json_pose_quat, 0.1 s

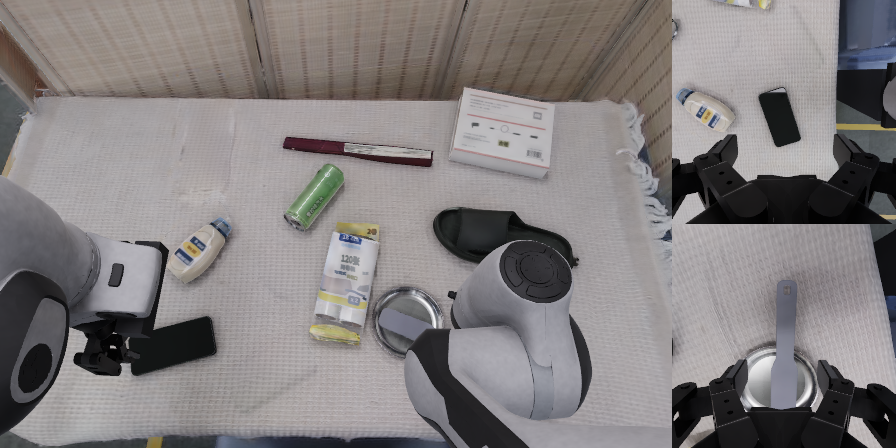R 351 -208 123, 0 0 -100, -94 33 0, 62. L 330 241 307, -1 -1 -100, -100 3 1, 85. Camera 212 -17 887, 39 1 -92, 1 -100 -1
{"right": {"position": [0.351, -0.208, 0.123], "rotation": [0.001, 0.577, -0.817, 0.002], "gripper": 0.062}, "left": {"position": [0.330, 0.241, 0.307], "rotation": [0.006, 0.697, -0.717, 0.000], "gripper": 0.085}}

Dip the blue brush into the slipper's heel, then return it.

{"right": {"position": [0.351, -0.207, 0.107], "rotation": [-0.001, 0.565, -0.825, -0.001]}}
